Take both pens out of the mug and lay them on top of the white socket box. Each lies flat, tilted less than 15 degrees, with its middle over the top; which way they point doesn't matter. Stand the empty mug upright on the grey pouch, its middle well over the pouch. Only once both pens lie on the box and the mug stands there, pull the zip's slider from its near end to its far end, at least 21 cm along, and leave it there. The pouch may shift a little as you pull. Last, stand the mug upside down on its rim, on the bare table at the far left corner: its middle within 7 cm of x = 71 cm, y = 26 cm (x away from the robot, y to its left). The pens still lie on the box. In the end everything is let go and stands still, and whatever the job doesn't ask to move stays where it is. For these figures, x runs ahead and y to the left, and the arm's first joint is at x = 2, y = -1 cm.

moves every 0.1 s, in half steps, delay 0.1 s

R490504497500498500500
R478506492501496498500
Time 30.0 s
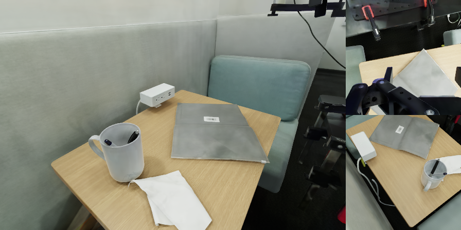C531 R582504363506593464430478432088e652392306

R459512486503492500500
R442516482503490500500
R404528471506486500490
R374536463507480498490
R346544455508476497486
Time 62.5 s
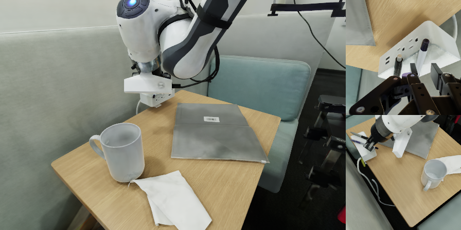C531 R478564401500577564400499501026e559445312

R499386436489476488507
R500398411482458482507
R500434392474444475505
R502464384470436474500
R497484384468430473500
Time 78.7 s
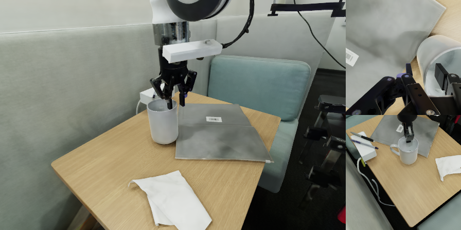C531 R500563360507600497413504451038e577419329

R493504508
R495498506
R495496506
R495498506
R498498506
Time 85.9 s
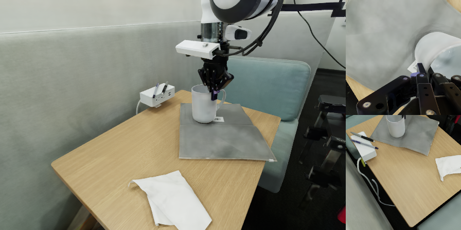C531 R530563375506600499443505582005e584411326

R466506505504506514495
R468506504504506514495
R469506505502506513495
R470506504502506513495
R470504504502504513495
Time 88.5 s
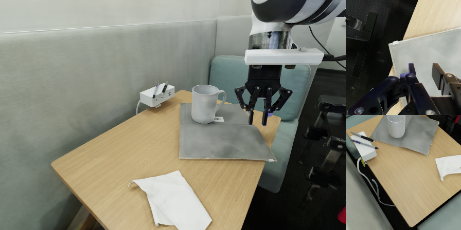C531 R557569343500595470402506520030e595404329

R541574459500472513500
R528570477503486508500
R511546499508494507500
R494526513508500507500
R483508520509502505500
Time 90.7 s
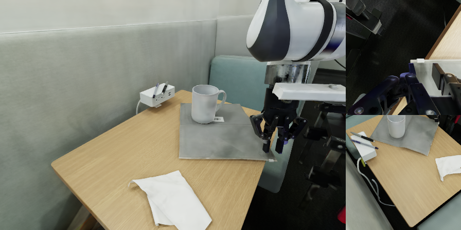C531 R565583334498595470400499504030e586414338

R499534502
R499532502
R499528502
R499522502
R497518500
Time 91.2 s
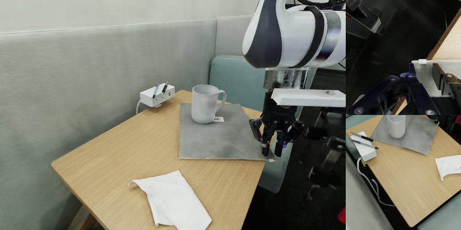C531 R566586334498595470400499504030e584417340

R497514500
R497514500
R500514500
R500512500
R500510500
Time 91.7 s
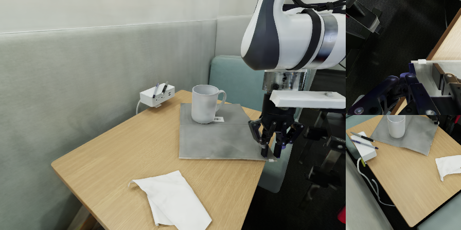C531 R565587334498595469400500504030e583417340

R500506500
R500506500
R501488498
R500472497
R500472479
R500470463
R501480462
R503488469
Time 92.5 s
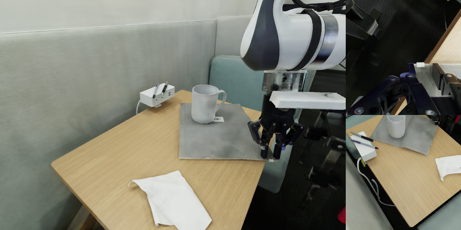C531 R564587332498595469400499503030e583418340

R507494482
R509500492
R510500495
R508498497
R504496498
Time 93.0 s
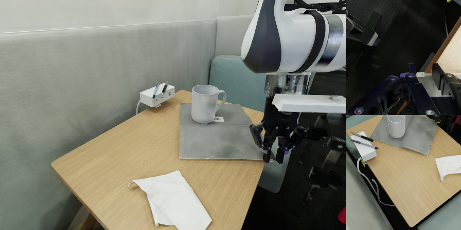C531 R565587329498595469400500504030e582418339

R501494498
R501494498
R501494498
R501494498
R501494498
R501494498
R501494498
R503494500
R502494501
R502494501
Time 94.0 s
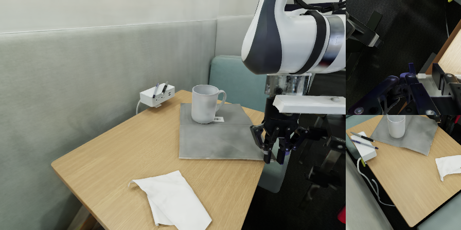C531 R565587328499595469400500504030e582418339

R503494503
R504496501
hold
hold
hold
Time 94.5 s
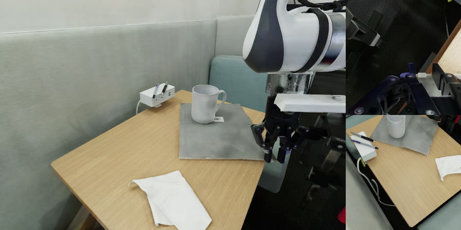C531 R565587328499595470400500504030e582417339

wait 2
R498496499
R498490499
R498494499
R498498496
R498502496
R500506494
R500506494
R500506494
R500506494
R500506494
R500506494
R500506494
R498506496
R498506496
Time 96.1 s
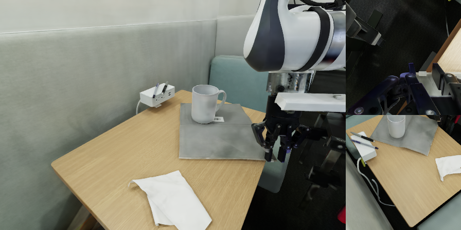C531 R565586329499595470400500504030e583417338

R497504497
R494504500
R493502502
R493502502
R496500502
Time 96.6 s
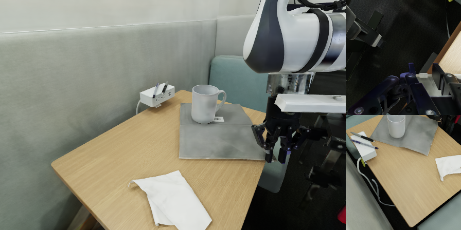C531 R565587328499595469400500504030e582417339

hold
hold
hold
R500500500500500500470
R500500500500500500470
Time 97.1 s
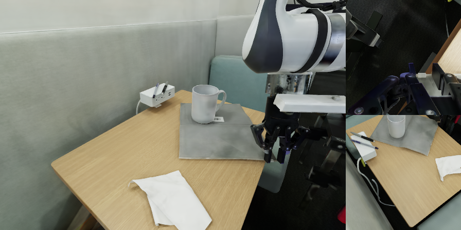C531 R565587328499595469400500504029e582418339

R500500500500500500474
R500500500500500500483
R500500500500500500491
R500500500500500500491
R500500500500500500491
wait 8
R494502500
R486504501
R477506502
R470508501
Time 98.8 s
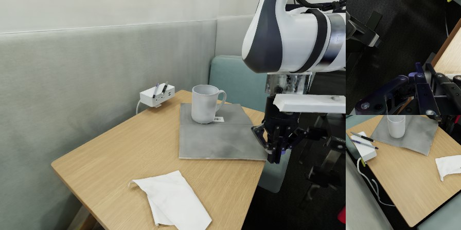C531 R564587328498595469400500504010e582418339

R467510501
R465512501
R465512501
R466512503
R467512501
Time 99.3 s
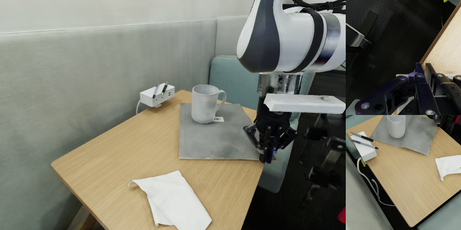C531 R559587329497595469400499504010e581418338

R469512502
R469512502
R469514502
R469514502
R469514502
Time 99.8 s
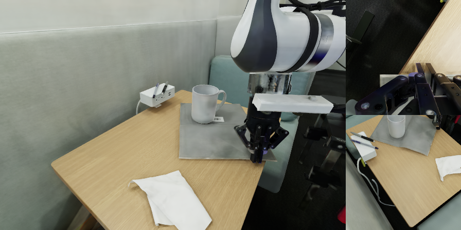C531 R553587329497595469400498504010e580418336

R470514504
R472514502
R472514502
R470514504
R470514504
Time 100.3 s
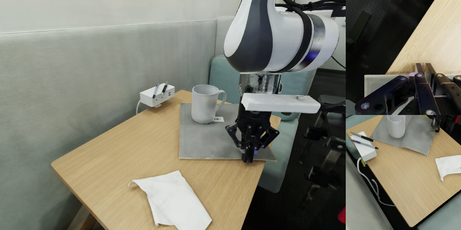C531 R547587329497595469400498504010e578419334

R470514504
R470514504
R470514504
R470514504
R470514504
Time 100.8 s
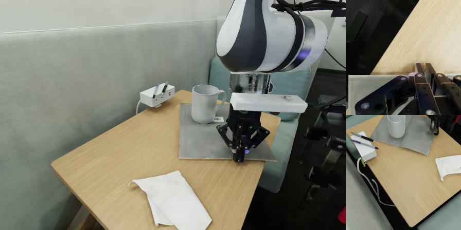C531 R541587329497595469400498504010e577420332

R470514504
R470514504
R470514504
R470514504
R470514504
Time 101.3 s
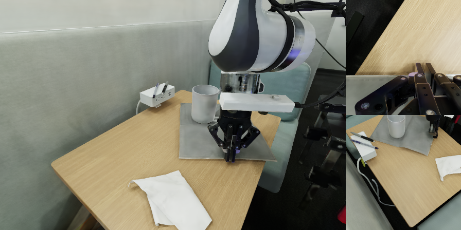C531 R535587329497595469400498504010e576421331

R470514504
R470514504
R470514504
R469514505
R469514505
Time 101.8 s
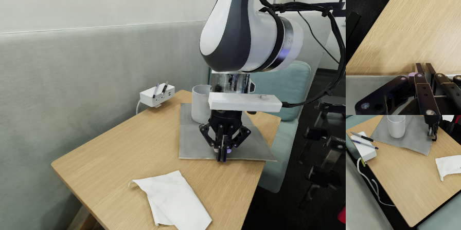C531 R529587329497595469400498504010e574422329

R469514505
R469514505
R471514507
R471514507
R471514507
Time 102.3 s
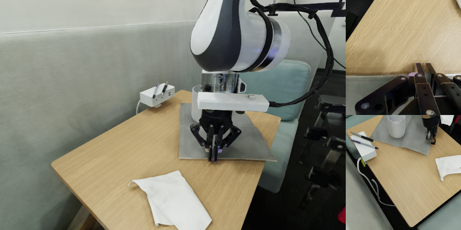C531 R523587330497595469400498504010e573424328

R469514505
R469514505
R469514505
R471514507
R471514507
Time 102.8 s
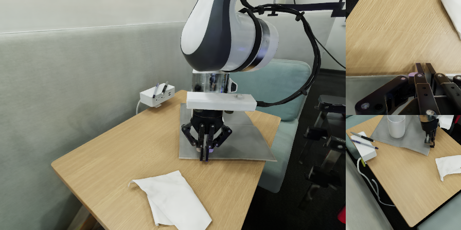C531 R518587330497595468400498504010e571425327

R471516507
R469516505
R469514505
R469514505
R471512507
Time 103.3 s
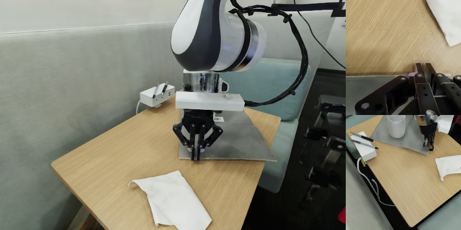C531 R512587330497595468400498504010e570427326

R471510507
R471506507
R471502507
R479502506
R486502507
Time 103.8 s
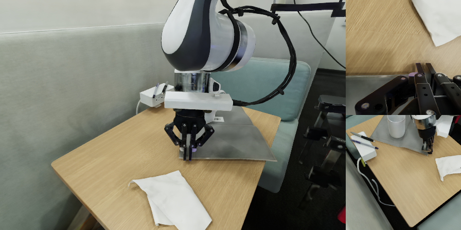C531 R507587330497595468400498504010e568429325

R493502505
R498502506
R498502506
R498502506
R499502504
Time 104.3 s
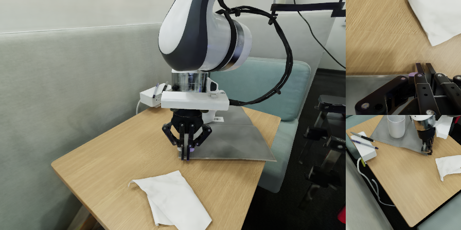C531 R506587330497595468400499504010e568430325

R499502504
hold
hold
hold
hold
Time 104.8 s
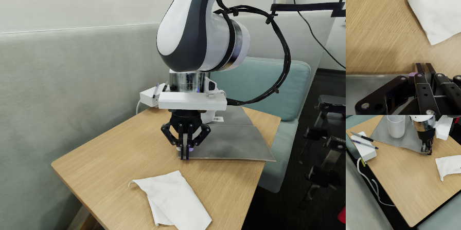C531 R505587331499595469400500504010e567430324

hold
R502502501500500500523
R502502501500500500523
R502502501500500500522
R500498497499500502513
R500496494499498502505
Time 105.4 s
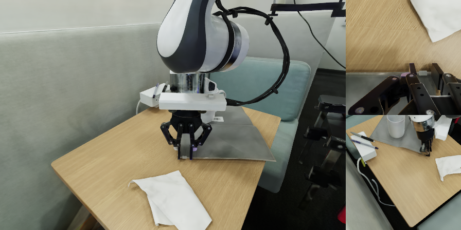C531 R506587332499595470400500504031e567431324

R498496493
R498496493
R500496494
R500496494
R498496496
R498496499
R500496500
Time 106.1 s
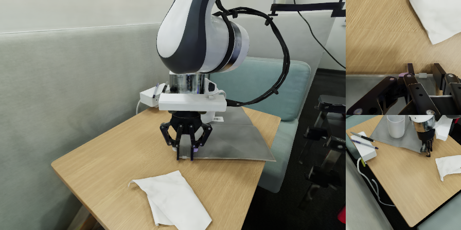C531 R506588331499595469400500504033e567430324

R500470503497500500500
R502446501494500498500
R505408507489506501500
R512376513483514501500
R526370531477532512500
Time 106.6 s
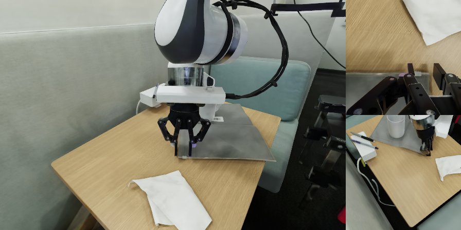C531 R504582331498594467400499504033e570427325

R539374541472548521500
R548388546467558530506
R552398547466560537506
R552404547467562538500
R548406546467564538500
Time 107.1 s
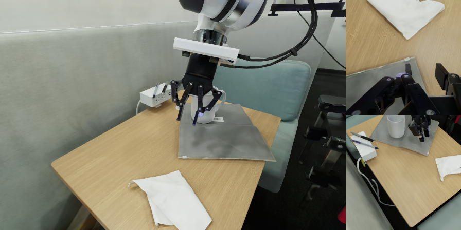C531 R507563342470585456408486536039e584414333

R543406545466564539500
R540406545468562541500
R542414549466560542500
R545420555466558542500
R555434565464554543506
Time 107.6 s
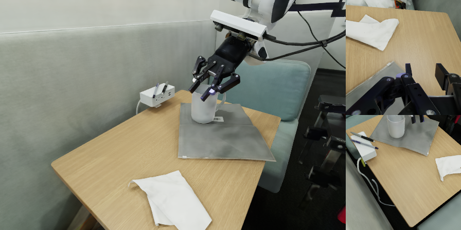C531 R513548353434563459435478572039e597406339

R561446573464552545506
R573468584462546547505
R582490589461540548500
R593522598460530550500
R599548603460522553500
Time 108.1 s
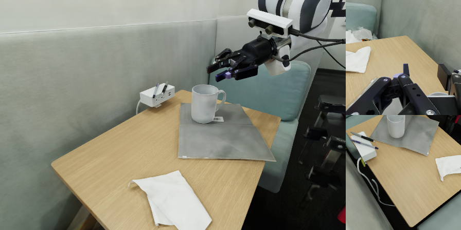C531 R526539368409530470464483592046e605409350

R593572601460510550500
R582590601462504547500
R551596585467494538500
R524596568472486529500
R502572538482484518500
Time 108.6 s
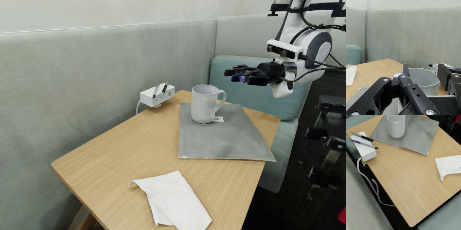C531 R543547386403495476477495597046e607432376

R490544518487486510500
R486520507492490503500
R490504502494492500500
R496500502494494500500
R499500502493494499500
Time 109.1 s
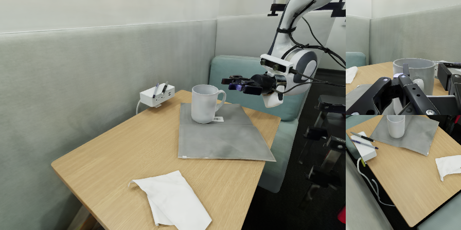C531 R543554389405488472472498596046e607447383

R500502500496496499500
R501504498
R501506496
R503506497
R501504498
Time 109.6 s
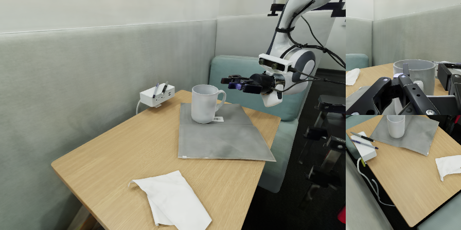C531 R542554389405487471471500596046e607447383

hold
hold
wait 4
R493510496
R485520493
R477530490502500494500
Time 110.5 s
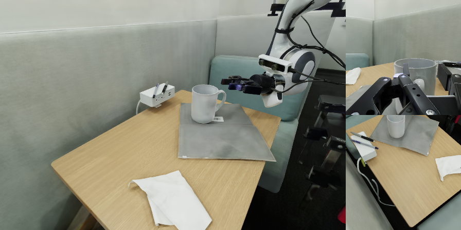C531 R542555389405488470470500595046e606448383

R471536491505500488500
R468538494506500484500
R469534497506500484500
R472528499505502488500
R475522502503504490500
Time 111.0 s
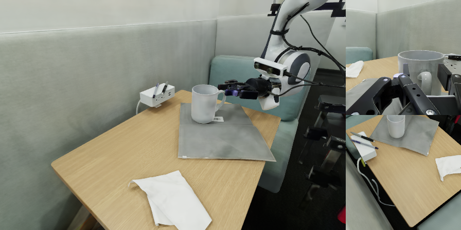C531 R539559386406493467467500594046e603449382

R482516506501504493500
R488514508501506493500
R491510511501506496500
R491510511501506496500
R491510511501506496500
R491510511501506496500
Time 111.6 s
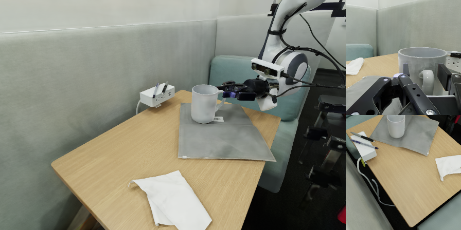C531 R537561386406495467467500594046e602449381

R492506506
R495502503
hold
hold
R503496503
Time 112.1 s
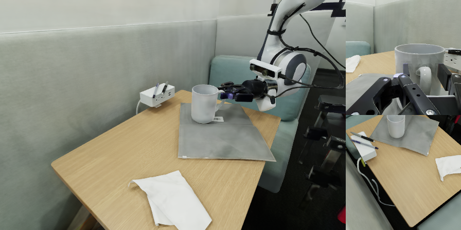C531 R536562387405497468468500595046e602449381

R503496503
R503496500
R500496497
R498496496
R498498496
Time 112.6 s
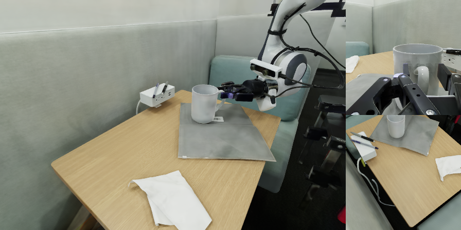C531 R536562387405496469469500595046e602449381

R500498497
hold
hold
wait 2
R501500498500500500460
R501500498500500500460
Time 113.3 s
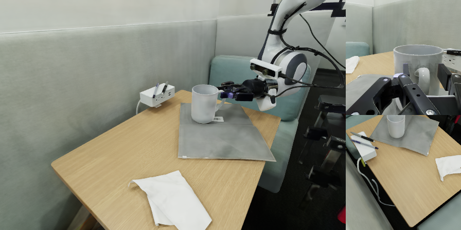C531 R536562387405496469469500595044e602448381

R501500498500498500460
R501500498500498500467
R500500500500498500476
R501500498500498500485
R501500498500498500486
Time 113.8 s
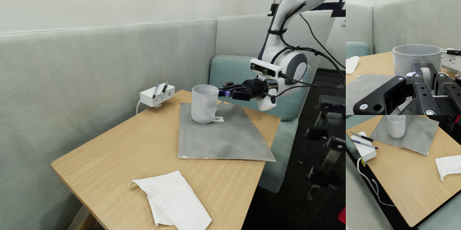C531 R536562387405496469469500595015e602448381

R501500498500498500486
hold
hold
hold
hold
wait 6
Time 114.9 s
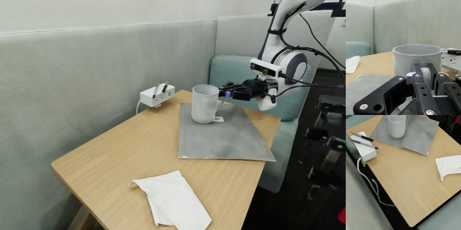C531 R536562387405497468468500595015e602447380

R494476498502500501490
R487450494504502501490
R465432473523502501490
R445416453540502503490
R424412429561502505490
R410412412576504507490
R409426403583504511490
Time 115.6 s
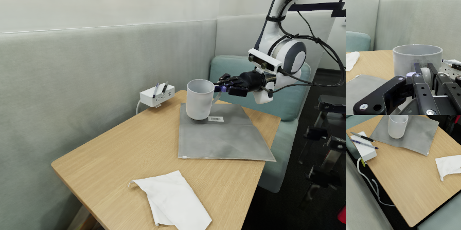C531 R529555381406503466466481592015e599438374

R419440401588504515490
R432458407588502517490
R442474417588500520490
R450486423588500523490
R451494429588498523490
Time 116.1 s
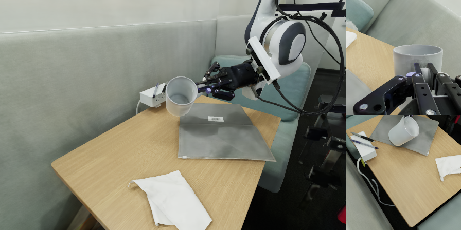C531 R513549362407514466466434567015e592424360

R451498431590496524490
R447498433590494524490
R443498441589492526490
R441498446589490526490
R436500458587488527490
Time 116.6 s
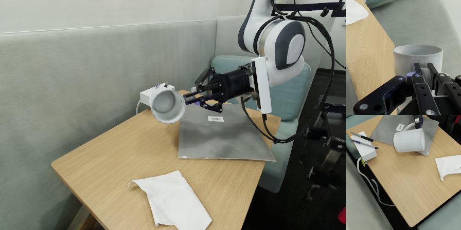C531 R504552348407518468474406520015e586422352

R431502470589484529490
R425506483589482529490
R419512494586480529490
R415518501586478529490
R415524507586474529490
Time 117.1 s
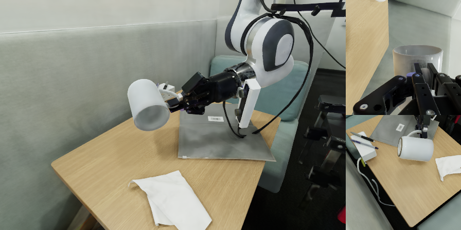C531 R493553341409522464491406467015e581423346

R414528508586474529490
R414530508583472529490
R415532504583468529490
R415532504584468528490
R415532504584466528490
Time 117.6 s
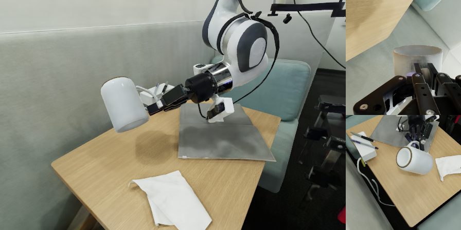C531 R480556341412527460514435425015e575428341

R414530502584466528490
R418532501580468526490
R422534502576470525490
R435544502563474522490
R445554503553478519490
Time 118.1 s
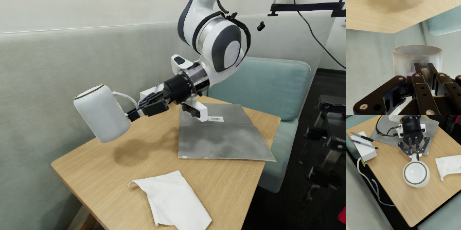C531 R467561341417536458537479409015e569433335

R462564507535486514490e460566473
R474570509522492511490e460570476
R481564507513496509490
R480550504507500511490
R478538505504502511490
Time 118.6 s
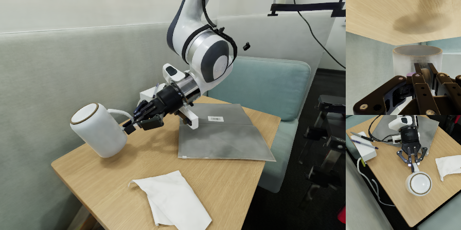C531 R464571341420541457546496411015e563441331

R478530507502502513490e479548482
R482526511503502508490e479540472
R487526510507502504490
R489530507507502498490
R496538507508504491490
